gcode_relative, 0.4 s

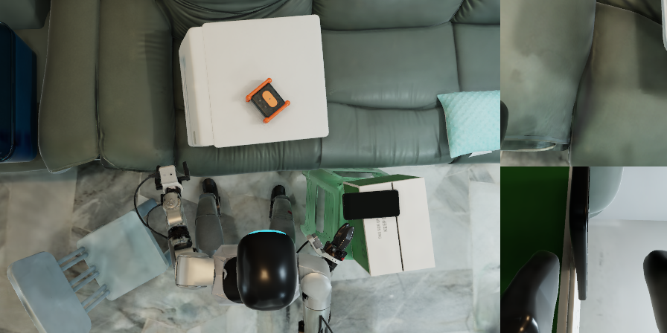R 57 -273 799, 89 -46 -1, 1 0 100, 40. L 213 280 630, 71 18 -68, 19 -98 -7, 78. Camera 274 24 1900, -4 0 -100, 4 -100 0

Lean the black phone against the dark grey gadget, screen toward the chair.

T1 G91 G1 X0.5 Y7.4 Z-6.3 A-0.1 B-0.8 C1.5 S40.0
